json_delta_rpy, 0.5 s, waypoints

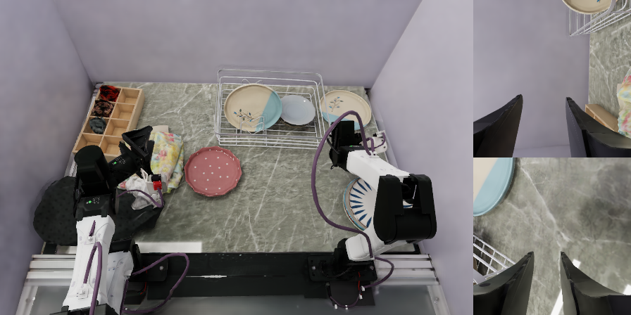R 366 -365 89, 51 -60 -62, -86 -34 -37, 31. L 282 240 277, 70 -70 -12, -17 0 -99, 50. Camera -187 50 964, 51 -4 -86, -1 -100 4

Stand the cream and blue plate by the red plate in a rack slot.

{"right": {"position": {"x": 86.7, "y": -63.5, "z": -2.1}, "rotation": {"roll": 19.1, "pitch": -26.2, "yaw": -15.9}, "grip": 0.37}, "left": {"position": {"x": 0.1, "y": 0.1, "z": -0.1}, "grip": 0.57}}
